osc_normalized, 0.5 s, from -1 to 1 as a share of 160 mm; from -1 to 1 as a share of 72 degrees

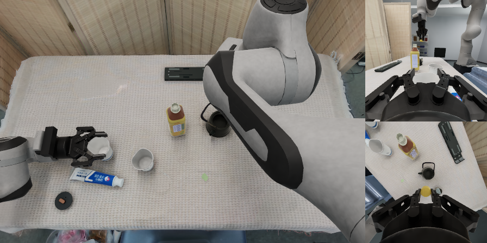R 504 -212 271, 0 0 -100, 81 -59 0, 28. L 452 223 115, 0 -100 0, -100 0 3, 65. Camera 209 -41 855, 39 -1 -92, -6 -100 -2

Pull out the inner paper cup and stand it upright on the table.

[0.000, 0.000, 0.000, 0.000, 0.000, 0.000, 1.00, -0.001, 0.001, -0.068, 0.000, 0.000, -0.003, -0.52]
